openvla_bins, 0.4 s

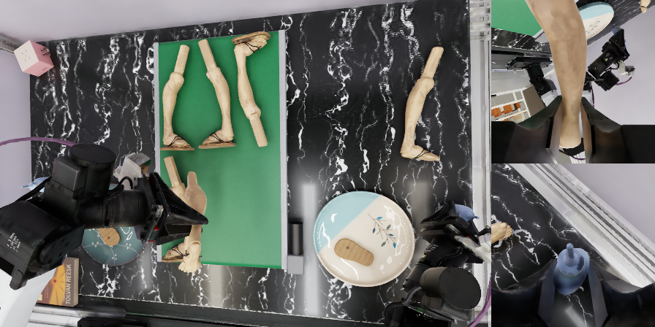R 418 96 584, 65 -72 23, 76 64 -13, 35. L -85 100 510, 78 7 63, 44 -77 -47, 21. Camera 705, -20 1 -98

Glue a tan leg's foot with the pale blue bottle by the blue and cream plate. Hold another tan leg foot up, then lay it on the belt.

131 129 139 129 130 129 0 128 128 128 128 128 128 0
